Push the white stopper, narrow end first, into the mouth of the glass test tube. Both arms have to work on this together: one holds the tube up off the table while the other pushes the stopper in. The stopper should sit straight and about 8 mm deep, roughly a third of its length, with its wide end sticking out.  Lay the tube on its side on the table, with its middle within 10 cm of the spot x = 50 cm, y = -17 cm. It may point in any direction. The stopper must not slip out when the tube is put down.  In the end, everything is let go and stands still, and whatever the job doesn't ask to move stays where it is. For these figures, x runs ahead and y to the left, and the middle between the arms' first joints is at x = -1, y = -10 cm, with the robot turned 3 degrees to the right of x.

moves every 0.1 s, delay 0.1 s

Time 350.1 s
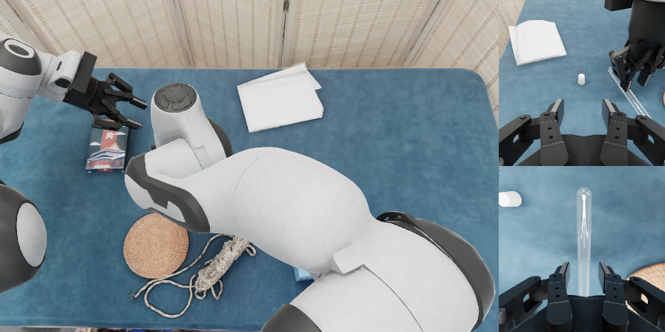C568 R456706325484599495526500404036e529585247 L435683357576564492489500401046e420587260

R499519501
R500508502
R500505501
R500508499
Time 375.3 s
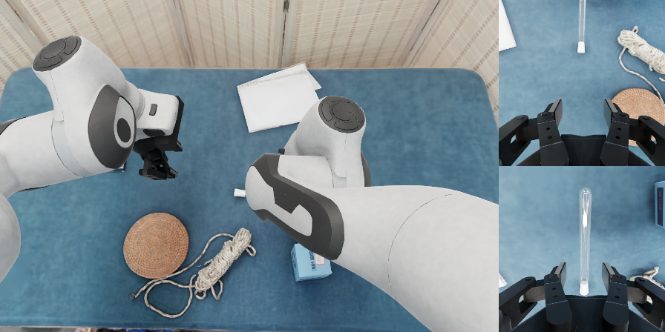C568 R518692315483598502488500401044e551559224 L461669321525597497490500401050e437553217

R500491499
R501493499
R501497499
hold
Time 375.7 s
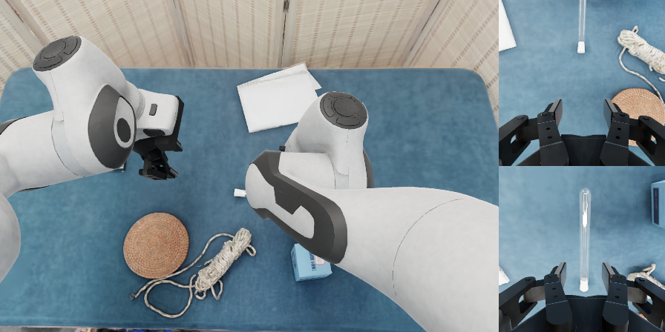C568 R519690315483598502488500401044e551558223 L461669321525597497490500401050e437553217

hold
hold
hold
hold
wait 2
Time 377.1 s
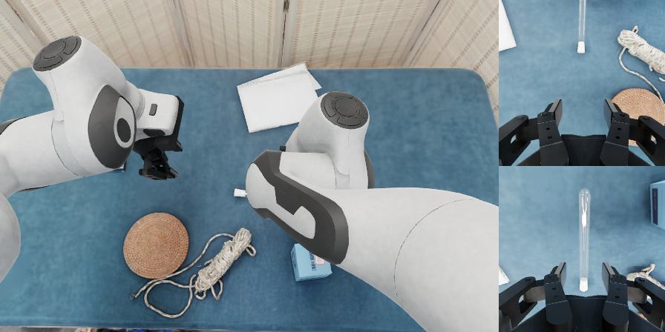C568 R519690315482598502488500401044e551558222 L461669321525597497490500401050e437553217

hold
hold
hold
hold
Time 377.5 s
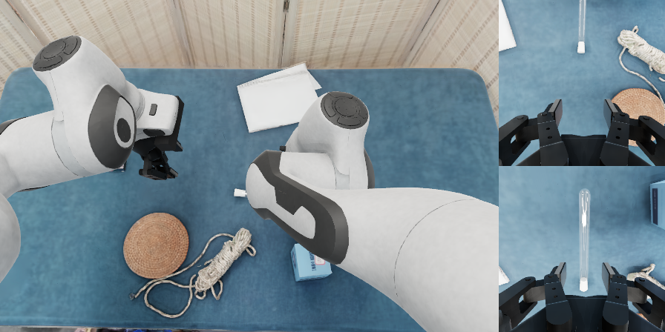C568 R519690315482598502488500401044e551558222 L461669321525597497490500401050e437553217

done
